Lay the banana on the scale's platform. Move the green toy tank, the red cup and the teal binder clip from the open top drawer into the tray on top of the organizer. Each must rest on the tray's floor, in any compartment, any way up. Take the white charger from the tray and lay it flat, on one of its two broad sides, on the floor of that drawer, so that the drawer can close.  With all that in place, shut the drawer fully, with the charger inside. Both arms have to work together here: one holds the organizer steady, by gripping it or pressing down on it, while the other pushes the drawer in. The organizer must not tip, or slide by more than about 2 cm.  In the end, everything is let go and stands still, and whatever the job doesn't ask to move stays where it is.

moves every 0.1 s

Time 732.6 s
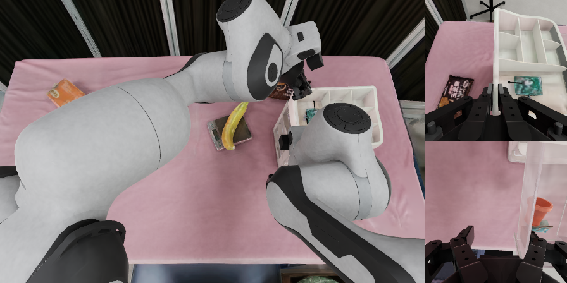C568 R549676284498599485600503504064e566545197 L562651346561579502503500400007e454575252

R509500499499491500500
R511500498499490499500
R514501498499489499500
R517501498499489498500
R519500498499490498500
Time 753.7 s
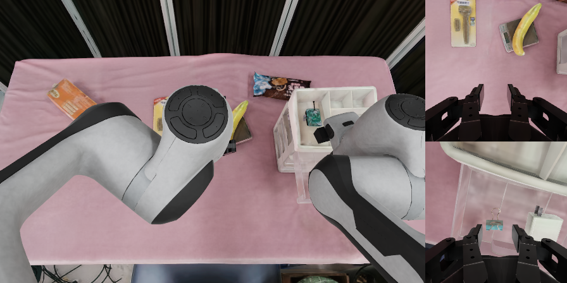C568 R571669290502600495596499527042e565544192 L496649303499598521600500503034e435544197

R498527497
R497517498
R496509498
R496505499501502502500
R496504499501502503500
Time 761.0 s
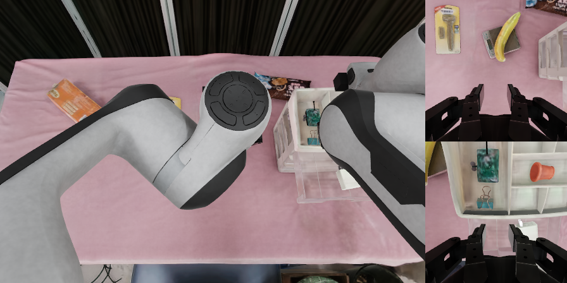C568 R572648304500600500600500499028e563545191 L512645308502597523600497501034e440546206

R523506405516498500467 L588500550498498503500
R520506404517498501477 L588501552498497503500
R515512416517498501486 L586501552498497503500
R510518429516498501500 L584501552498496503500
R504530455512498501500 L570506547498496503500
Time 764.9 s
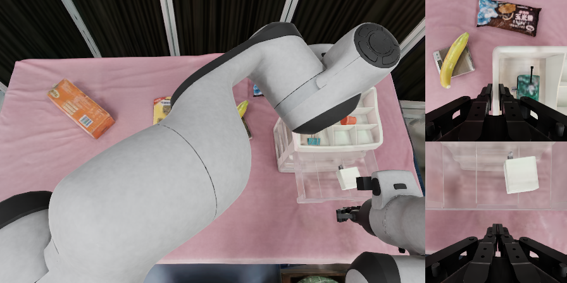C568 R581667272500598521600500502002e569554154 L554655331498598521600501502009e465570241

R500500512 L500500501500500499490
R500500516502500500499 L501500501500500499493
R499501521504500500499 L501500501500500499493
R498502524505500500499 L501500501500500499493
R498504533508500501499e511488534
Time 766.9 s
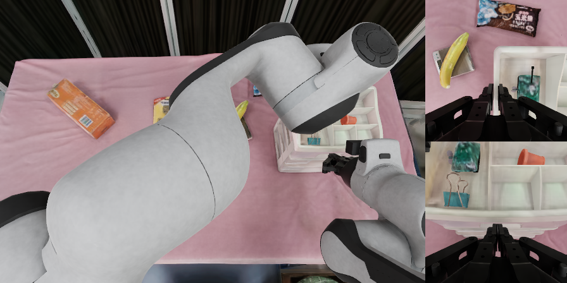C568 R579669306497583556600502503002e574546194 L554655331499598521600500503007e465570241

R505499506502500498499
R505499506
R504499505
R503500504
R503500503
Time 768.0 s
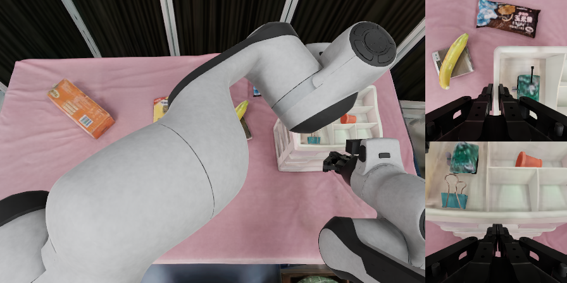C568 R580669307499582557600499503002e573546194 L554655331500598521600500503014e465570241

R504476469492500499540 L501500498500500501525
R502463461492500501540 L499501499500500501516
R499446456494500502540 L498490498500500501507
R497435453495501503540 L497479497
R495439456497501502540 L494467495500500501540
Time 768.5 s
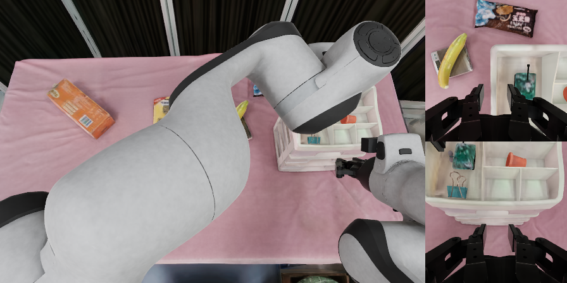C568 R583656299500588548600499503036e573549172 L555652331500598521600499502036e464569241

R494447460498501502540 L490459492500500501540
R494467469499500501540e506534431 L476458491499500501540
R494484476499500500536e505525455 L463461491498500501538
R495496481499501499527 L458471492498500501529
R496502484499501499517 L457480492498500501520
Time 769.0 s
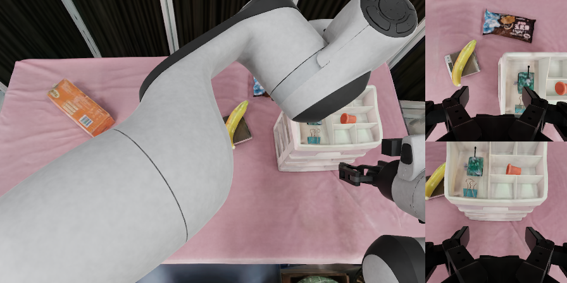C568 R581645293498588548600500504081e575556153 L548638331501597523600499502079e460564236

R498504486498502499509 L467491491498500502511
R499503487 L478498489
R499501489 L487502489
R500499491 L492504490
R501499494 L493504492
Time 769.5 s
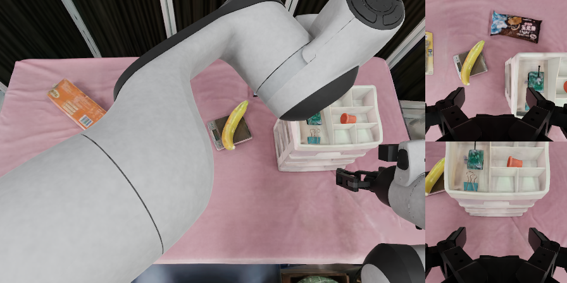C568 R581646290499589546600500503085e575558151 L543636330499597522600500502085e457560234

R501499497 L493503493
L494501494
L495500496
R500501502 L496499498
R500501502 L497499500
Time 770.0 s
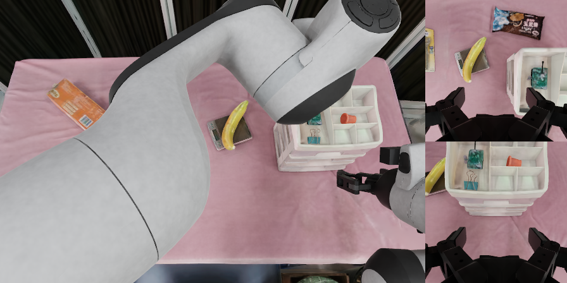C568 R581645289499588547600500503085e574559149 L541636328499598521600501502085e456559233

R501501502
R501501502
R501501502
R501501502
R501500502 L502501501
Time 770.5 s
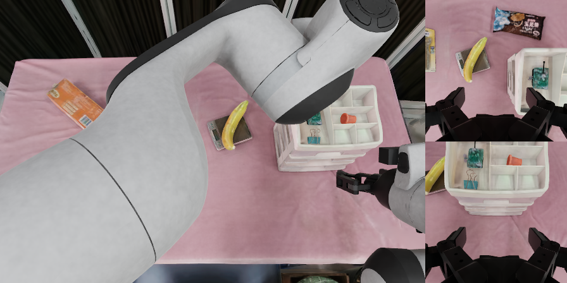C568 R581646289499589546600500503085e574559149 L541636328499598521600501502085e456559232

R501499502 L502501501
R501498502
R501498502 L502501501
R500498502
R500499502
hold
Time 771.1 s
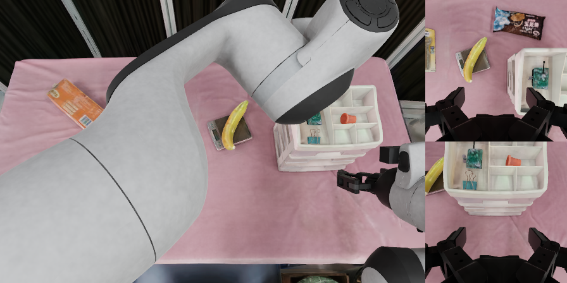C568 R581646290500589546600499502085e574558149 L541636328499598521600501502085e456559232

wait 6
L501499501
L501498501
L501499501
hold
hold
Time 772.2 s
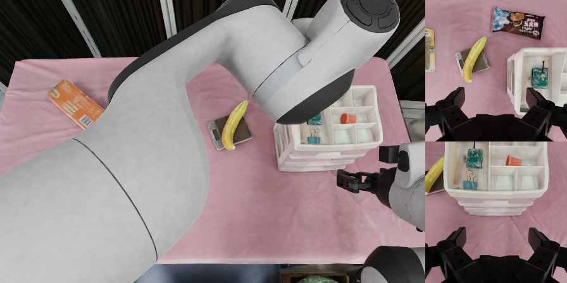C568 R581646290499589546600499503085e574558150 L541636328499598521600501502085e456559232

hold
hold
hold
hold
hold
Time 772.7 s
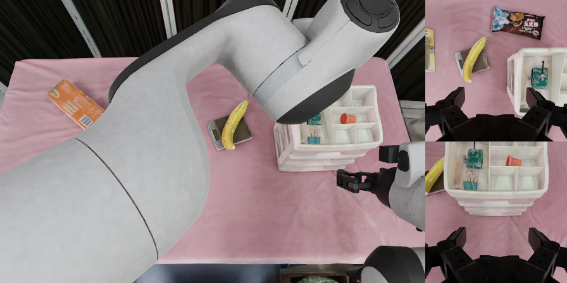C568 R581646290499589546600499503085e574558150 L541636328499598521600501502085e456559233

hold
hold
hold
hold
hold
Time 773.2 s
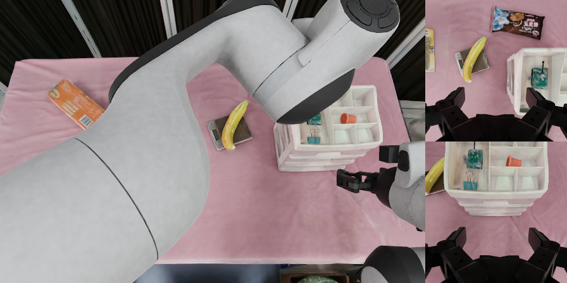C568 R581646290499589547600499503085e574558150 L541636328499598521600501502085e456559233

done
